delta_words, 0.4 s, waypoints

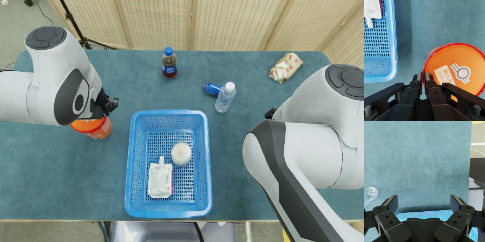R 235 589 167, 0 100 0, -6 0 -100, 85. L -235 642 288, 0 100 0, -100 0 -1, 4. Camera 838, 1 93 38, 100 -1 0

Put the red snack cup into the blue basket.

R right 0 L right 93 up 76 near 15 tipaway 0 close 4
